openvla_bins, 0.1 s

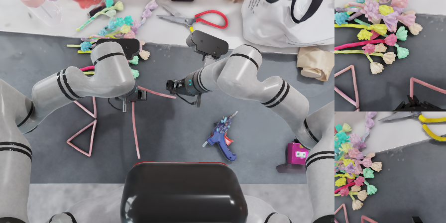R 19 -60 792, -37 6 93, 91 22 35, 0. L -100 -36 786, -1 14 99, 100 1 1, 4. Camera 854, 0 -13 -99

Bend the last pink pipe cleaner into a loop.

128 129 122 128 128 128 0 128 128 128 128 128 127 0
